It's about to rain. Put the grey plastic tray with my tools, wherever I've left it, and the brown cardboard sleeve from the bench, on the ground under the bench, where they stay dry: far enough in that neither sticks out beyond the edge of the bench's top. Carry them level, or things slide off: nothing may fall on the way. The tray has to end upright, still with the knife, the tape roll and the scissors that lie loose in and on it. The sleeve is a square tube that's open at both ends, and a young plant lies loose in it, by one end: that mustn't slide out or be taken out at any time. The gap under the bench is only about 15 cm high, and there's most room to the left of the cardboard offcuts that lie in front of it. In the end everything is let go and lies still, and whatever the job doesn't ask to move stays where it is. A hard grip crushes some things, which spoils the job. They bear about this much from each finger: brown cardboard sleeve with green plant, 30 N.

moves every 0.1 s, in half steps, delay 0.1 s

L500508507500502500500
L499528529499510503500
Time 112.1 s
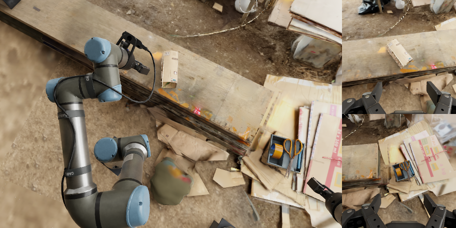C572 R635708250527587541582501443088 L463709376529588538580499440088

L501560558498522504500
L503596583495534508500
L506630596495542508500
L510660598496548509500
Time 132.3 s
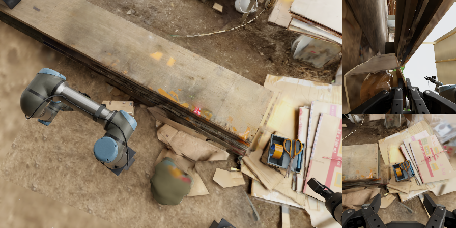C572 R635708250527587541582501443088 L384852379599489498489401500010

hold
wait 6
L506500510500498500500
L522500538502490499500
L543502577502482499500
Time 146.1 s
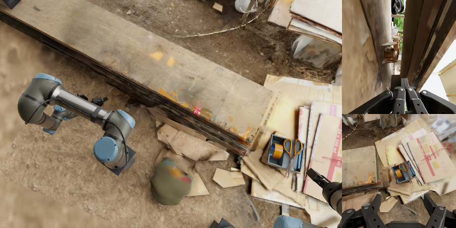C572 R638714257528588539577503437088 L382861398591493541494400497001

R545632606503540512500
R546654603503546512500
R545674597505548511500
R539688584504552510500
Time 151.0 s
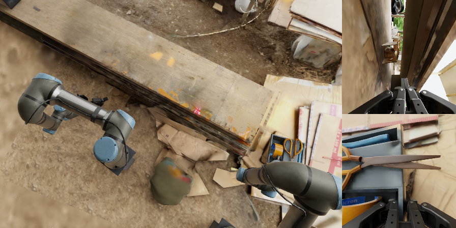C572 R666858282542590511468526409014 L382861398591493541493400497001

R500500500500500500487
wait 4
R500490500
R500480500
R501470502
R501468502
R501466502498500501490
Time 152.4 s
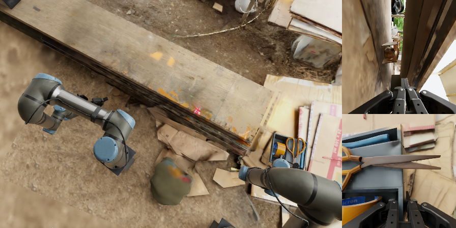C572 R666850282540591509467524409014 L382861398591493541493400497001

R501492502
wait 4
R500494507
R499478524
R496454550500498500490
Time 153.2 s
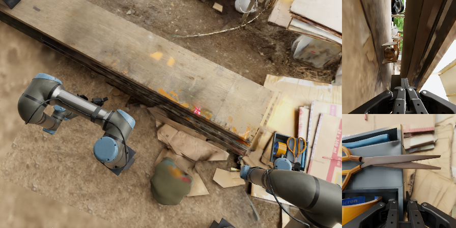C572 R666848283540591509467523408014 L382861398591493541493400497001

R491426576
R485402592502494499490
R478378604502494499490
R471358604500492500490
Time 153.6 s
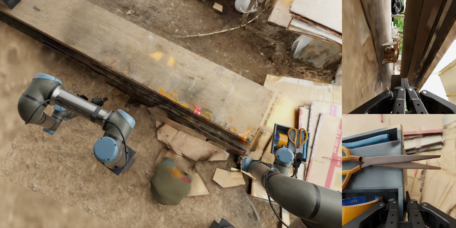C572 R664834296539591510469523408014 L382861398591493541493400497001

R463342599
R456330584500494500490
R452326570502494499490
R451330554502494499490
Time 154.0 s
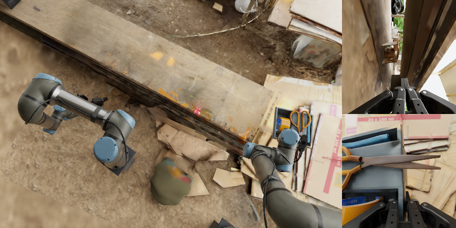C572 R657806313539592511473522406014 L382861398591493541493400497001

R453344539502496499490
R458364524502496499490
R465394512
R477432505
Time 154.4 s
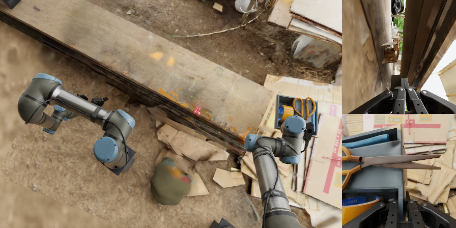C572 R649781319539591512475523406014 L382861398591493541493400497001

R489468502
R498490501
R501496502
R501496502
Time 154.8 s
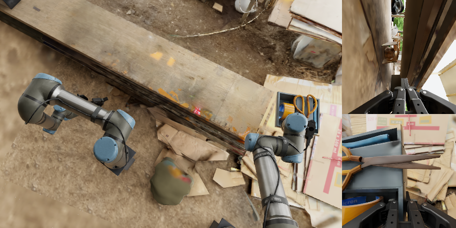C572 R647773320539591513476523406014 L382861398591493541493400497001

R501496502
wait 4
R494500509498494501490
R475504532498484501490
R447512566496468505490
R416520600496454505490
R389526624494440506490
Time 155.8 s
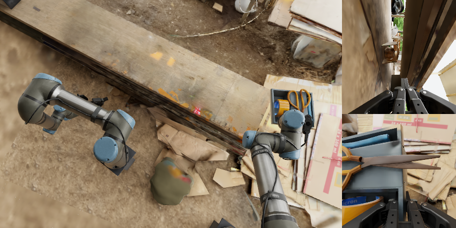C572 R641774327536592516488522403014 L382861398591493541493400497001

R362532641496430505490
R338536649496422505490
R320538649498416504490
R305540641499412503490
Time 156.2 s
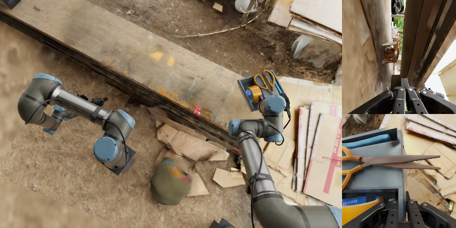C572 R615779353523593528531520407014 L382861398591493541493400497001

R298544629501412502490
R296544614504416502490
R303542596506422501490
R321538577507430500490
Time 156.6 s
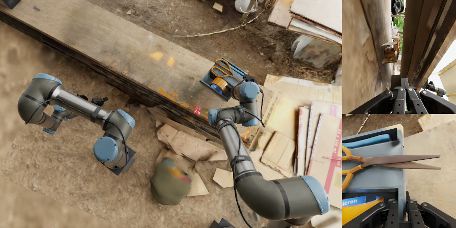C572 R583785374506593535571521433014 L382861398591493541493400497001

R346532556506440498490
R382526538504454500490
R426518521503472501490
R468512509503488501490
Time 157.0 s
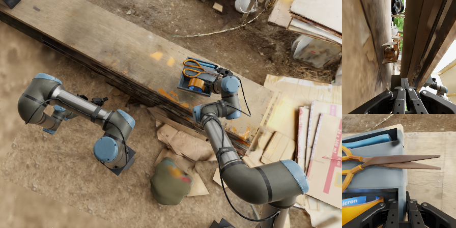C572 R553791386491592539592523468014 L382861398591493541493400497001

R492506503
R498504501
R499504498
R499504498
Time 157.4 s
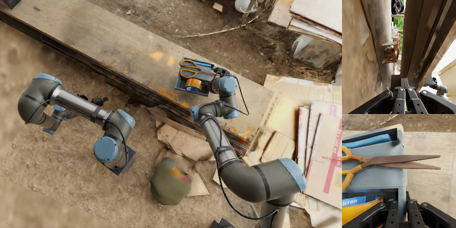C572 R550791387489591540593523472014 L382861398591493541493400497001

R499504498
R499504498
R499504498
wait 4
R500508500
R500514500
R500522500
